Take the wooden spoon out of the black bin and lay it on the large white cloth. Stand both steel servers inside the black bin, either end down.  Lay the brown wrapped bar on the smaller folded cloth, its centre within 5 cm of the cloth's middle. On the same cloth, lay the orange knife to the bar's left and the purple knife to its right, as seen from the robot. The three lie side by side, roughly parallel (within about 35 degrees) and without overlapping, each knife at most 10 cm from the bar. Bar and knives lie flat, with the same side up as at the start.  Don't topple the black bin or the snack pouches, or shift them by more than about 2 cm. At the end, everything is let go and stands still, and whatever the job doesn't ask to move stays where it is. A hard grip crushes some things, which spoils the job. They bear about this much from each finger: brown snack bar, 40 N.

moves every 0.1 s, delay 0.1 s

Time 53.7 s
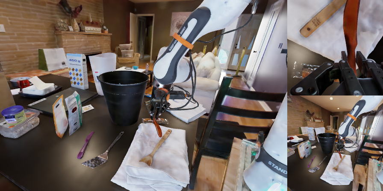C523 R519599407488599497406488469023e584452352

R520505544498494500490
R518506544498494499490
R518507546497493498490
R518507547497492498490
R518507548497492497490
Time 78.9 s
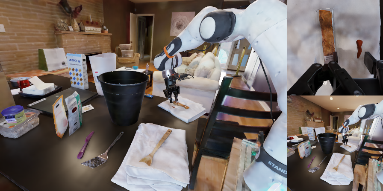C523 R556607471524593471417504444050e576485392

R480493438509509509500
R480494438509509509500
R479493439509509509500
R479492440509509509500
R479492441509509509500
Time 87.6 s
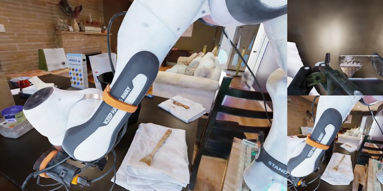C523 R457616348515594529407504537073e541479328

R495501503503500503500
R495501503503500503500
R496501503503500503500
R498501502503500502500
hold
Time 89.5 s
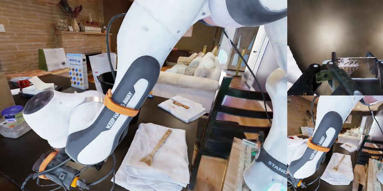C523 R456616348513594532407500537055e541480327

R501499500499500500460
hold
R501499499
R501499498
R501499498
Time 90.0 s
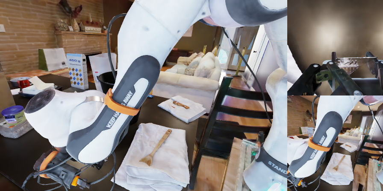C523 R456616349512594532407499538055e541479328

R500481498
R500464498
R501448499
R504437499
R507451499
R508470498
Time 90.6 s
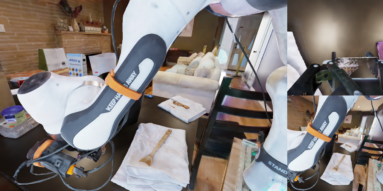C523 R454601349510594532407497537055e545473328

R509489498499501497490
R508500498499501497490
R506503499499501497490
R504502499500501497490
hold
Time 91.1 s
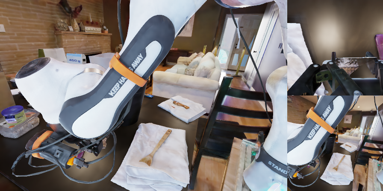C523 R456598348511594531407499537055e549470328

hold
R497499499
R496499499
R495499499
R496500500
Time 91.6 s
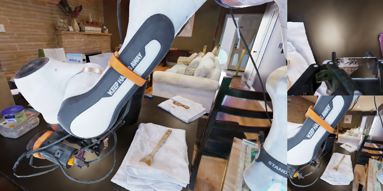C523 R457598348513594531407500537054e549470328

R497501500
R498503500
R498503500
R499503501
hold
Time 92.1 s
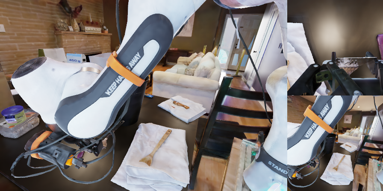C523 R456598348513594532407500537054e548470328

hold
hold
hold
hold
hold
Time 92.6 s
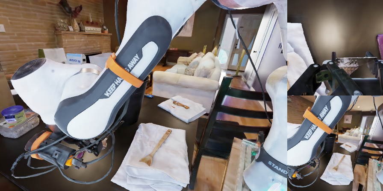C523 R456599348513594532407500537054e548470327

hold
R495479494502499501490
R490459488505498502490
R485441482508498503490
R483429480511497504490
R482424483513498505490
R482425488514498506490
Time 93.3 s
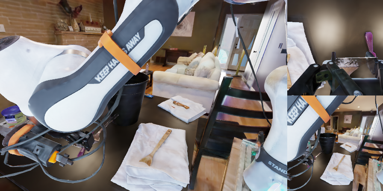C523 R450582341510592538406496534054e551468323

R481428495514499506490
R480429501514500507490
R479432514512502508490
R479433524510503510490
R483441541506505511490
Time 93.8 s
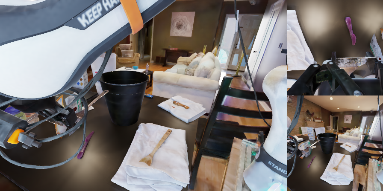C523 R442556339502587550406485531054e556464321

R488448554503506512490
R496460559500507512490
R500470558497506511490
R502479552495504511490
R506486547492503511490
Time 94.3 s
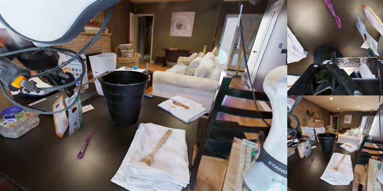C523 R439541359496587550412473540054e560460325

R511489544489503511490
R513489541488503511490
R517488541487504511490
R519487541486504512490
R519488538486504512490
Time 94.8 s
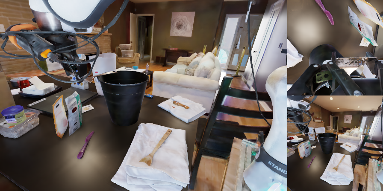C523 R441536376489592538419470550054e566457332

R520488539485504512490
R521488538485504513490
R520489533486504512490
R521490534486505512490
R521491535485506513490
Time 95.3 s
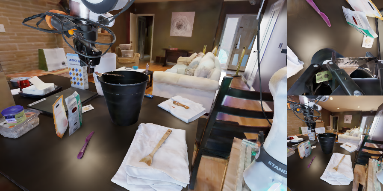C523 R446532391479595521427470561054e572453338

R518493529487505511490
R519494533486506512490
R519495535485507513490
R516497528489506511490
R516501533488508512490
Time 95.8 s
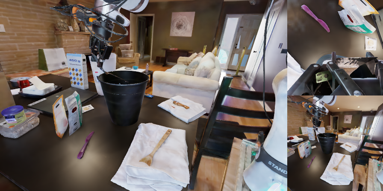C523 R452530404468595504436475573054e576452342

R514505535487510513490
R511505526490508511490
R510510531490510512490
R507514533489512513490
R504519535487514515490
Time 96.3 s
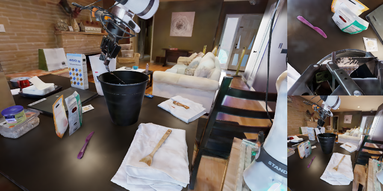C523 R455531414454589493447480583054e578452346

R504522538486516516490
R504522537486516516490
R503520534486516516490
R503520531486516515490
R502520529485517515490
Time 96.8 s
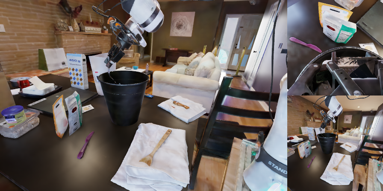C523 R455536425435574485466489593054e576455352

R502527526486516514490
R501534524486516513490
R501537519489513509490
R501537514492510506490
R501534510496507503490
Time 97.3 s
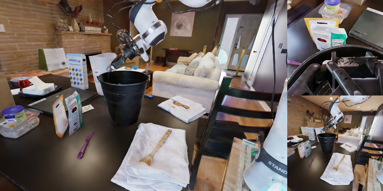C523 R454546433421559485482501598054e572458357

R501529506497506502490
R502522505499505500490
R503519505499504500490
R504517506499504499490
R504517506499504499490
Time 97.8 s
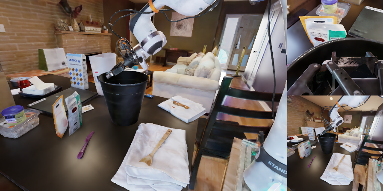C523 R452553433419557485484503599054e569461360

R504517507500504499490
R504515506500503499490
R504515506500503499490
R505514506500503499490
R505514507500503499490
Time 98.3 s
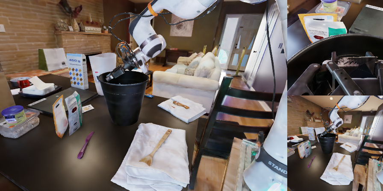C523 R452556433419556485484503599054e568462361

R505512507500503499490
R505509507500503499490
R504507506500503499490
R504506506500504499490
R504506506500504499490
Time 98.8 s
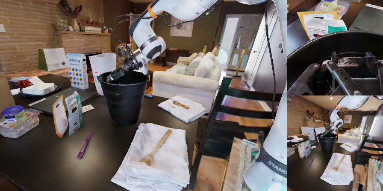C523 R452558433419556485484503599054e568463361

R505506506500503498490
R505505504
R504504503
R503503501
R502502499
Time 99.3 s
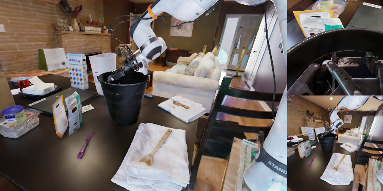C523 R453559435418557487487503599054e568463362

R502501498
R502501498
R502501498
R502500498
R502500498
hold
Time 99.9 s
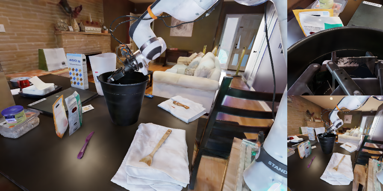C523 R453560435419557487487503599054e568463362

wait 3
R500498499
R500498499
R500498499
R500498499500500501514
R500498499500500501510
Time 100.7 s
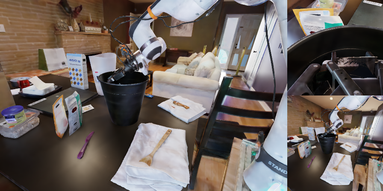C523 R453560435419558487487504599054e568463362

R500498499500500501510
hold
hold
R501502499
R500502499
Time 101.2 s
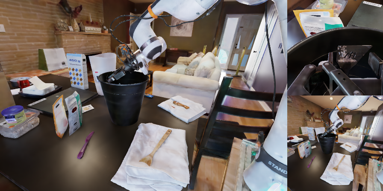C523 R453559434419557487487504599065e569463362

hold
hold
hold
hold
R510481499502498499500
R521463498504496497500
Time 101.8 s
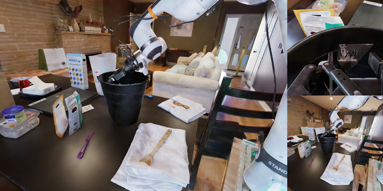C523 R453559434419557487487504599065e570461361

R520452488508491492500
R517448476510487488500
R506457463511484486500
R496470456511483485500
R495486465508487488500
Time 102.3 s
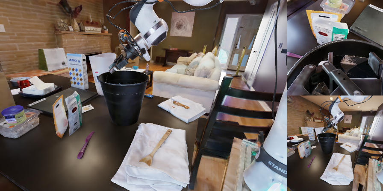C523 R456541427427567484471492595065e576456355

R492497467507487488500
R490503469508487488500
R490503473507488489500
R484505470508486490493
R482508468509485489493
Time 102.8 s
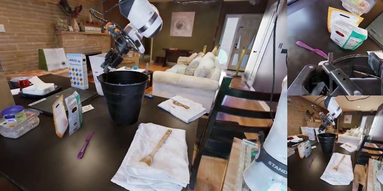C523 R451540413439576480454487588062e576454350

R484509475508487490500
R484517476510487490500
R484525477511485489500
R486525485510488490500
R485532486511487490492
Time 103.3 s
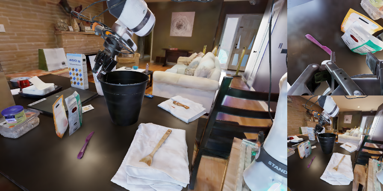C523 R448545399451584478437482575057e573455348

R485536488512487489492
R487532493511489491494
R486536492512488491500
R486539492513486491500
R486534496512488492500
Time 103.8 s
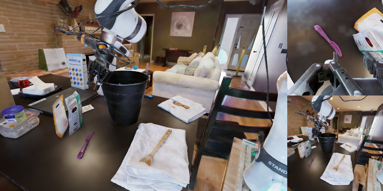C523 R446556391463591481424482562049e568457346

R485537495513487492495
R484540494514485491495
R486535497513487493500
R484539495513485493500
R484542495513484492500
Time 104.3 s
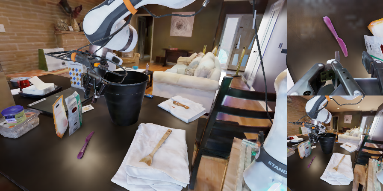C523 R444568384475596487413484547044e561461345

R485537498512485493500
R484540497512484493500
R483542497512482493500
R484537499511484494500
R482540499511484493500
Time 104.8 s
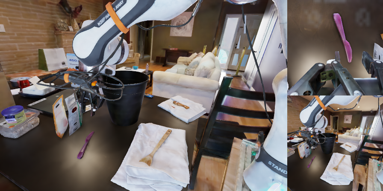C523 R443581378486599493404488527044e554467343

R482540499511484493500
R482539500511484493500
R485529504508488495500
R485526506507490495500
R486522509507491496500
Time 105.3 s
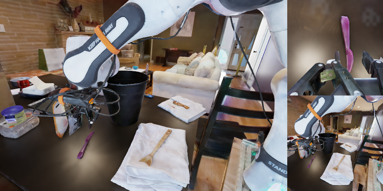C523 R440592374493600499401493511044e547473342

R488520509507491495500
R489520508506491495500
R490518507506492495500
R491516508505493496500
R492515508505494496500
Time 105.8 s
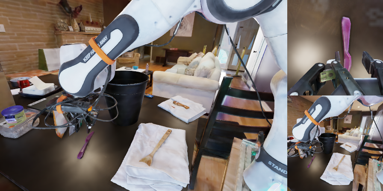C523 R438598373495600502400495503044e543477341

R492514508505494496500
R493514508505494495500
R493512508505495496500
R493509509505496497500
R494507509504497497500
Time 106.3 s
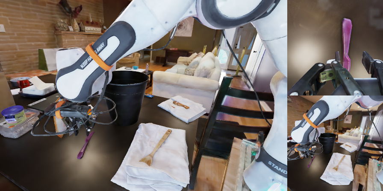C523 R437601372497600503400497499044e541480341

R495505510504498497500
R495505510504498497500
R496505510504498498500
R495505508503498498500
R496504505
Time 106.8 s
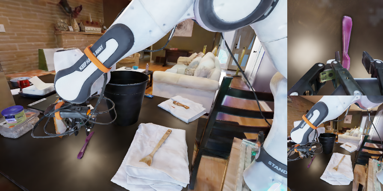C523 R437602374499600505400499497044e540482341

R497502503
hold
hold
R501498500
R502498499
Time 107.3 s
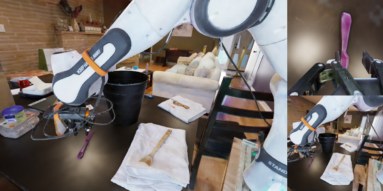C523 R435602375500600506400500496044e539484341

R502499499
R502499499
R502499499
R502499499
R502499499
R502499499
R503505495493500500500
R504510491486500500500
R503515488479501500500
R501519488476501500500
R497525490480501501500
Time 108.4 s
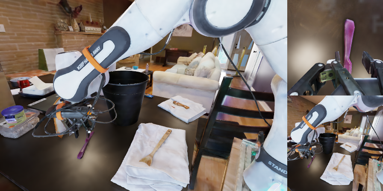C523 R438605372502600493400502496044e539485344

R493528490485501501500
R491529489490501502500
R490527488492501502500
R489518490494501502500
R488514494496501503500
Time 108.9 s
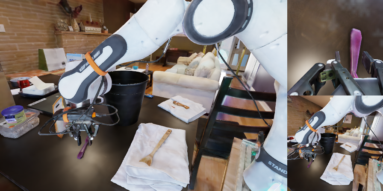C523 R440614369503598482400503496044e538489350

R488512498497501503500
R489512499497501503500
R489513500497502503500
R489512500497502503500
R489513500497502504500
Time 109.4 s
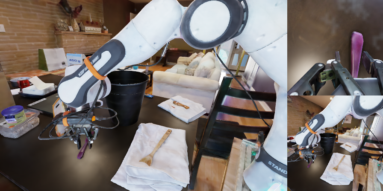C523 R440617369504598481400503495044e537492350

R488513500497502504500
R488511500497502504500
R488509500497502504500
R488507500497502504500
R489507500498502504500
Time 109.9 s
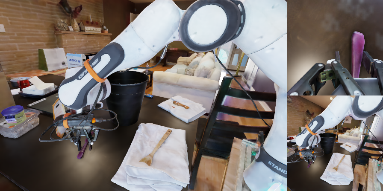C523 R439618369504598481400503495044e536493350

R489507500498502504500
R489507499498502504500
R491507500498501503500
R494505500
R496502501
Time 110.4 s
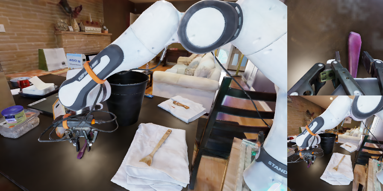C523 R437620369501598479400500496044e536494351

R497498500
hold
R500498499
R501498499
R502499500
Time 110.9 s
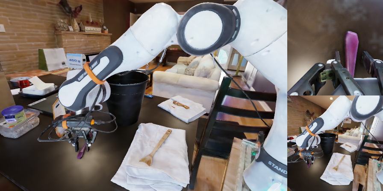C523 R436620369500598479400499497044e535495351

R502499500
R502499500
R502499500
R502499500
R502499500
R502499500500500500460
R502499500500500500460
R502499500500500500460
R503500500500500499469
R503500499500500499478
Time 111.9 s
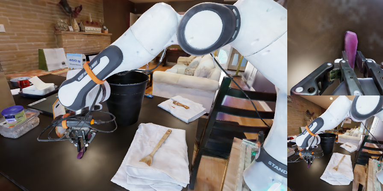C523 R436620369500598479400499497022e536495351

R503500499500500499478
R503500500500500499478
R503500500
R503500499
R503500499
R503500499
R503483501
R503465503
R502448505
R501436506
R501449504
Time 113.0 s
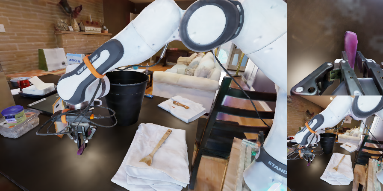C523 R436610370501598478400500496022e537492351

R503468502
R504487500
R503498500
R502501501
hold
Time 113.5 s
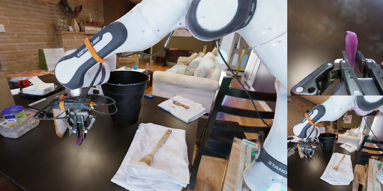C523 R437603370502598478400501496022e540486350

R498498502
R497497502
R497497502
R498498502
R498499502
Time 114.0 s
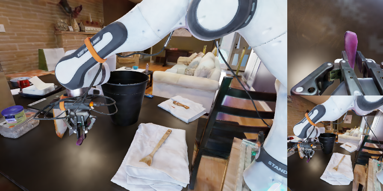C523 R437602370501598478400500497022e540486350

R499500502
hold
hold
hold
hold
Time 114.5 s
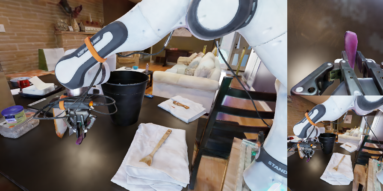C523 R437602371501598479400500497022e540485350

hold
R515499496503500499490
R529496494505500498490
R540493491507500497490
R549493489508499496490
R554493490509499496490
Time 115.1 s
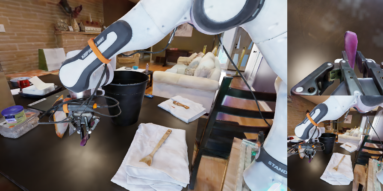C523 R444603369503599484400502496022e543480348

R557495491509499496490
R558497493508499496490
R558498495507499496490
R556499497507499497490
R555499500507499497490
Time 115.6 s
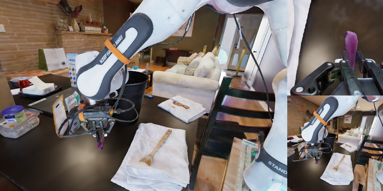C523 R463603367509599494400509495022e551469343

R555499501506499498490
R553498502505498498490
R552497505504498499490
R551496509504498499490
R549496511503498499490
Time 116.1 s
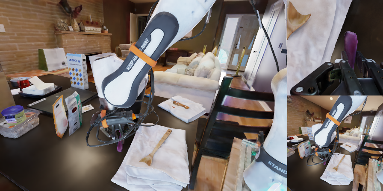C523 R482605368512599500401512493022e559462340

R547496515502497500490
R545495518500496501490
R544495520499495501490
R542494526498495502490
R541494530497494502490
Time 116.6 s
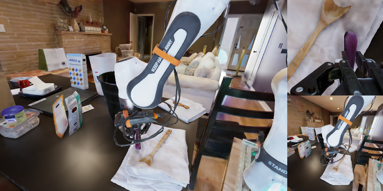C523 R500606374513599502401514491022e567456341

R539494532497494503490
R537494534496493503490
R535493535495493503490
R532493535495493503490
R530493536494494504490
